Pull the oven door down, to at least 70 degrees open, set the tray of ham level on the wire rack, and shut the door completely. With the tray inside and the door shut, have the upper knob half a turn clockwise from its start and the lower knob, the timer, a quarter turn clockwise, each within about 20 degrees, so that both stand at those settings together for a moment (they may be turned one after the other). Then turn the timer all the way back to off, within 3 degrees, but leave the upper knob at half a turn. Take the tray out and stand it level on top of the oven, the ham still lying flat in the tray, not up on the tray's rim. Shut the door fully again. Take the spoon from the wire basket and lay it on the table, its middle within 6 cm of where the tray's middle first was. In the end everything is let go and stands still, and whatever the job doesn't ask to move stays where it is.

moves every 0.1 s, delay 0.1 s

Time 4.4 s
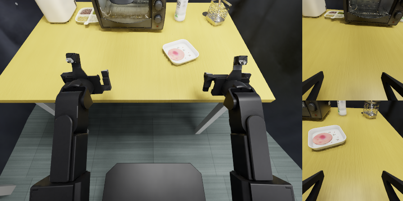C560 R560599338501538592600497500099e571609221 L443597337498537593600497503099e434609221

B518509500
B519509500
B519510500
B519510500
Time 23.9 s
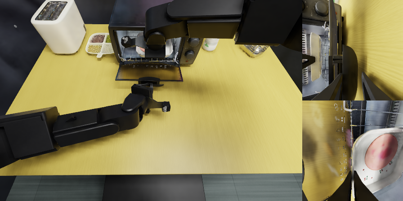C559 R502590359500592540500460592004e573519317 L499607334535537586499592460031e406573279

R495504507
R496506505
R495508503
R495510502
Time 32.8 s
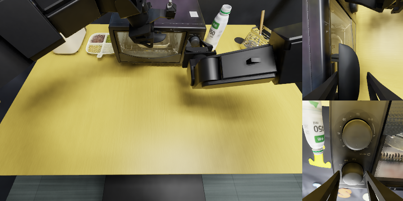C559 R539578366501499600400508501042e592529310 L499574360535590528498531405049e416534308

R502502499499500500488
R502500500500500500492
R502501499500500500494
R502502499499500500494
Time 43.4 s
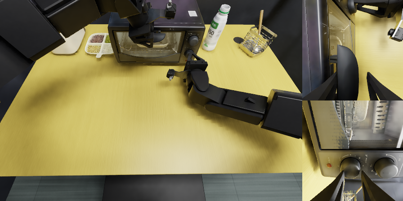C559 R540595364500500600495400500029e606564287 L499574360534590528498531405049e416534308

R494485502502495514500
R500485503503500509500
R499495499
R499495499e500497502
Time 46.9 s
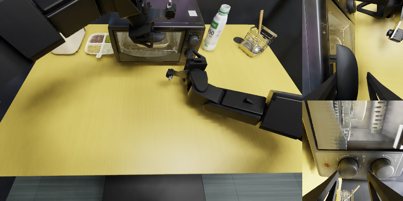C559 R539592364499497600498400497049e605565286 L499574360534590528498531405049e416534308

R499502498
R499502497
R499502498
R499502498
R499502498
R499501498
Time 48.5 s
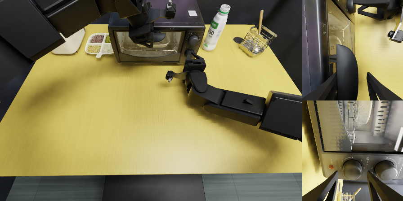C559 R538595364496499600497400498049e605565286 L499574360534590528498531405049e416534308

R502499509
R501497507
R500497507
R500497507
R500497507
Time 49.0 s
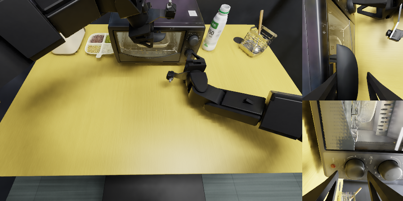C559 R539596365497499600497400499049e605565286 L499574360534590528498531405049e416534308

R500496506
R499495505
R500497503
hold
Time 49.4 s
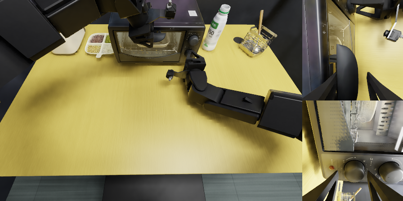C559 R539595366497499600497400499049e605565287 L499574360534590528498531405049e416534308

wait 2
R499499501
R499498503
R499497502500500500494
R501498502500501500494
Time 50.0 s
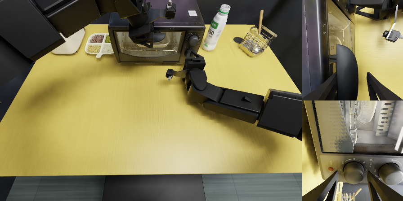C559 R539595367497499600497400499048e604565287 L499574360534590528498531405049e416534308

R501499500500500500488
R500499500500500500488
R501499500500500500488
R500499500501500500493
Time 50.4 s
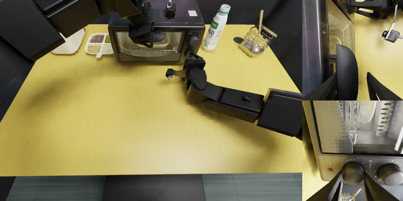C559 R539595367497499600497400499035e604565287 L499574360534590528498531405049e416534308

R501499500501501500494
R501500500500500500494
R500500500500500510504
R501500500500500520500
R501499501500500530500
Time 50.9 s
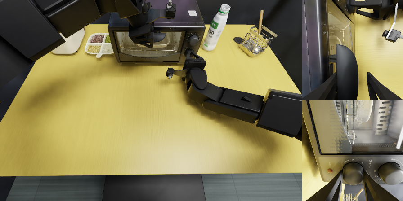C559 R539595367496499600506400499035e604566286 L499574360534590528498531405049e416534308

R501499500499500536500
R501500500499501540500
R500500500499501542500
R500500500499501542500
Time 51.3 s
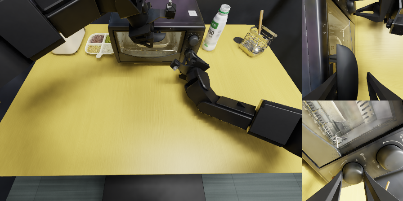C559 R539594367496499600556417501035e601574281 L499574360535590528498531405049e416534308

R500499500499501542500
R501498500499501540500
R501498500499501537500
R501498500499501521500
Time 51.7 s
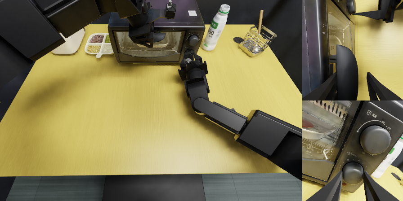C559 R539594367497497600593462502035e596583274 L499574360534590528498531405049e416534308

R501498500499501507500
hold
R501498500
R501498500
R501498500
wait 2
R501498500500500490500
R501498500501500479500
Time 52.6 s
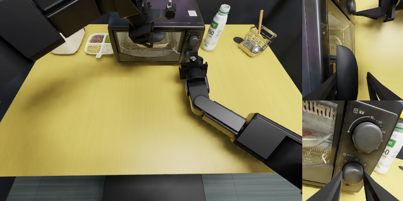C559 R539594367498499600596471502035e595585272 L499574360534590528498531405049e416534308

R500499501502500464500
R502499501502500454500
R500499501501499451500
R501498501501499449500
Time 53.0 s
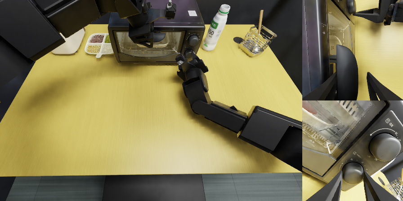C559 R539594367500499600569427499035e598578279 L499574360534590528498531405049e416534308

R501498501501498450500
R501498501501498452500
R501498501501499457500
R501497501501499463500
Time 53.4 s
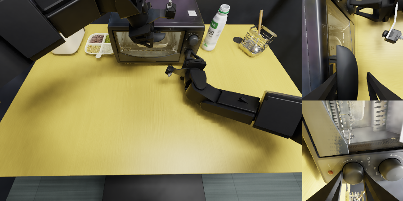C559 R539595367499498600505400498035e603566288 L499574360535590528498531405049e416534308

R501498500500499469500
R501498500500499474500
R502497499501499485500
R503497499501499495500
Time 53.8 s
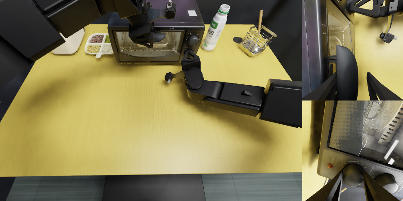C559 R538595368499499600466406499035e603559293 L499574360534590528498531405049e416534308

R503497499
R503497499
R503497499
R503497499
R503497499
R503497499
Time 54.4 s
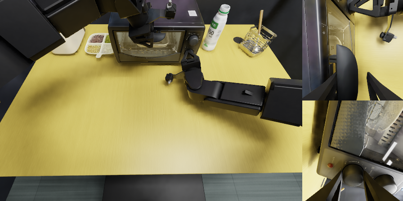C559 R538595368498499600464407498035e603558293 L499574360534590528498531405049e416534308

R502497499
R501498499
R501498500
R500498500
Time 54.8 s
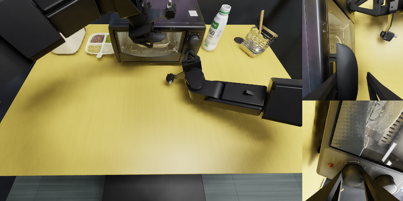C559 R539595367497499600463407498035e604557293 L499574360534590528498531405049e416534308

R500498500
R499498500
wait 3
R499499500500500500522
R499499500500500500522
R499502500499499500516
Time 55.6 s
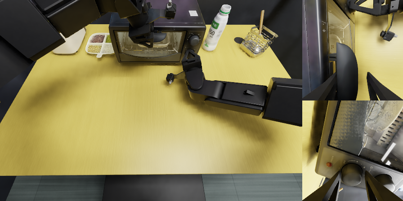C559 R539594367498498600462407497047e604557293 L499574360534590528498531405049e416534308

R501507499
R503507499
R503507499
R502505500
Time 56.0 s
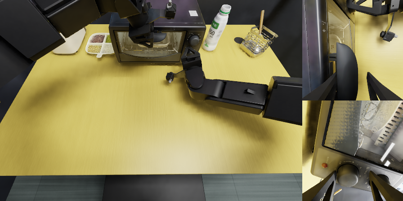C559 R538593368497498600463407497056e605556293 L499574360534590528498531405049e416534308

R503503485
R504502471
R512498467492497502500
R518494471486494503500
R521484482490496503500
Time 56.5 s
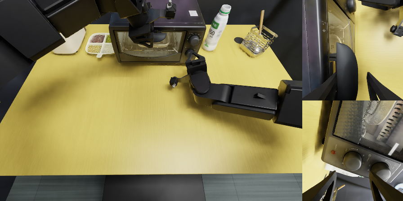C559 R543594360497505600464407504056e610554289 L499574360534590528498531405049e416534308

R522477488491496503500
R519475490488495504500
R519473491492496504500
R520470493491497504500
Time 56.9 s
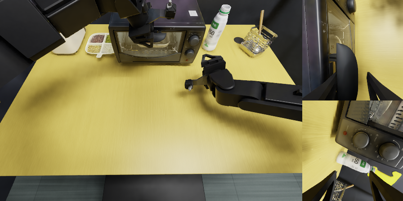C559 R554590354492524597466408520056e623543282 L499574360534590528498531405049e416534308

R515474490485496505500
R510464492487497504494 L501504488506499500500
R506463496487499504494 L503508476512498500500
R492468496486498505490 L504516460514502500500
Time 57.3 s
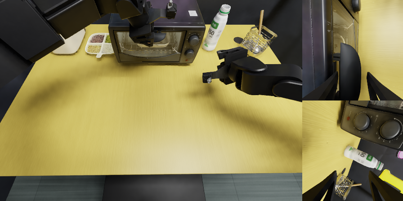C559 R562584350489546588470414542052e631531276 L499574360533587536502537407049e415536307

R488468497486498504494 L504519457514504500500
R485468500486499503490 L504524457514504499500
R481469501486500503493 L504528458514504500500
R471472504486500503490 L504533459513504501491
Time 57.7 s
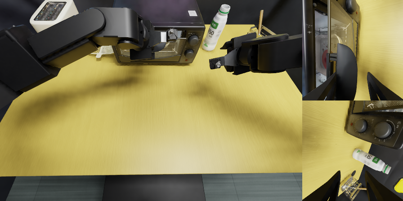C559 R560576346487568572475427564039e631522277 L499578351532575558503560420050e409547300

R465476508486500502495 L503537461513504501491
R461483511490501501495 L503539466510504500488
R460488513493502501500 L502541469508503501494
R461496507493501501500 L501534477506502502500
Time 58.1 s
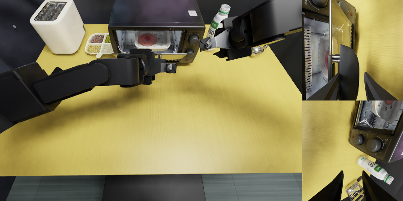C559 R548570346487581557477442578031e624518287 L500587342534559574502578437038e406558292

R462497508496502500500 L500533481506502502494
R461499508496502499500 L499531486509501501494
R460502506495501499500 L499534485506501501500
R458502506495501499500 L499538486506501502500
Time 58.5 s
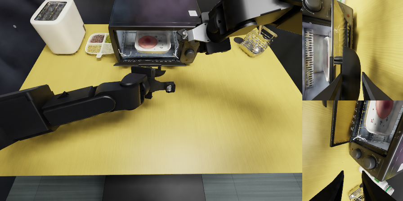C559 R535570347488586550480448583030e613518298 L500594338535546582502587451031e406566286

R460502506495502499500 L498538490507500502500
R460502506496501499500 L497538491506499502500
R460505507496502499500e459488524 L496531494501499503500
R461507508496503499500e457485522 L497521496498499503500
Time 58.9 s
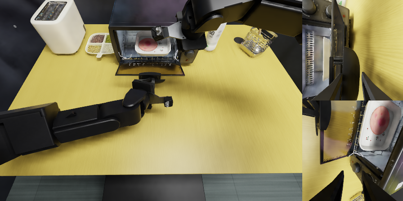C559 R521572348490589544483455588030e600519307 L500603335536535587502593462031e407572281

R467505510498502497500 L499510498
R470512511498504498500 L499507498
R475518513498506499500 L500507498
R478520512498506499500e468499511 L500507498
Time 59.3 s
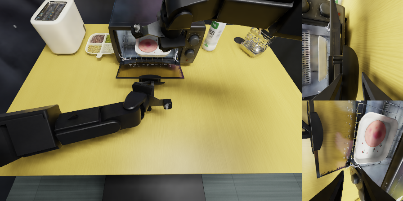C559 R509574352493591542488458590030e588516313 L500605335535535587501592462031e407573280

R485518505498503499500e477495508 L500507498
R491515504499502497500 L500505498
R490506509501503499500 L500503498
R488507509501503500500 L500502498
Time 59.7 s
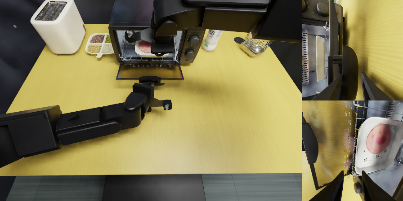C559 R506581354497592540494460592030e581517316 L500606335534536587501592461031e407573280

R489509505 L500501499
R491509504500501499500e484493504
R492511503500502499500e483493504
R492509502
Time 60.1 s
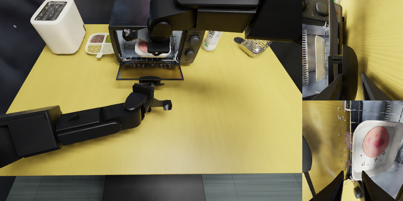C559 R504584356497592539498461592030e577517316 L500607335534537587500592461031e407574280

R490501506502501499500
R491501506
R492501504
R494501502
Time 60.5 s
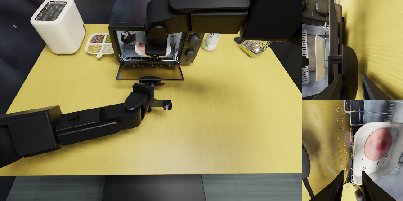C559 R502585357499592540499460592030e574517317 L500607335534537587500592461031e407574280

R495501501
R495501500
R495500500
R495500500
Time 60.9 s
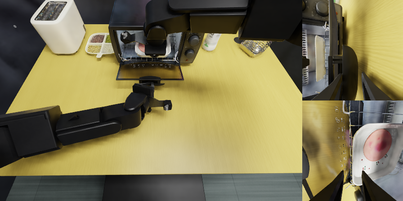C559 R502586358499592540499460592030e574517317 L500607335534537587500592461031e407574280

R498500501
hold
hold
hold
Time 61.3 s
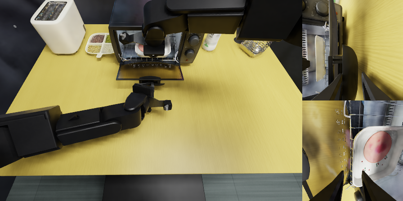C559 R501586358499592540499460591030e573517318 L500607335534537587500592461031e408574280

hold
R500507503
R500515505500502500500
R500519505
R499521503
R499519500498500500494
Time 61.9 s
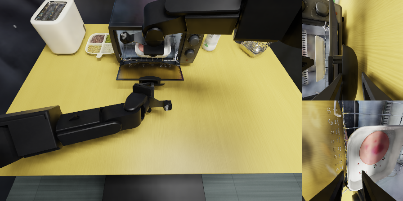C559 R501588361500591542500458591030e571517318 L500607335534537586500592461031e408574280

R500514499498500500494
R499509498499500500487
R499507497499500500490
R498507495498499500495
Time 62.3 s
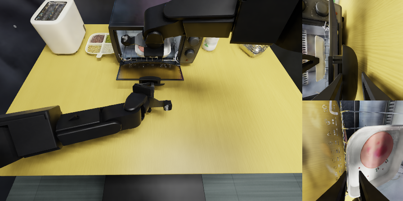C559 R501591362500591542501458591017e570519318 L500607335534537586500592461031e408574280

R499506495
R499506496
R499506496
R499505496499500500486
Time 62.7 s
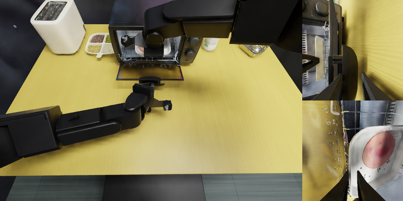C559 R501591362500591542500458591014e570519318 L500607335534537586500592461031e408574280

R499503497499500500486
R499500498
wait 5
R499491494500499500496
R499481488500497500496
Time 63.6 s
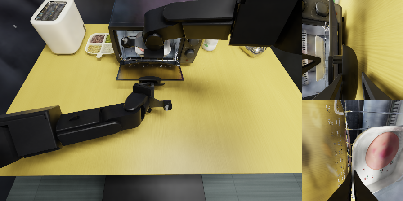C559 R501592361500591541501459591004e571520318 L500607335534537586500592461031e408574280

R500478476500494501496
R502478468501492501496
R507479477502495501496
R507478477502496502496
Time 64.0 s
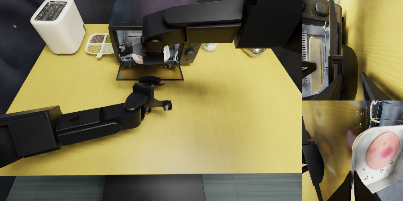C559 R500591350499592538492462592004e573519317 L500607335534537586500592461031e408574280

R505477473503496502496e516480496
R506476469502495502496e516477496
R508477469503494499496
R509481467502495500496
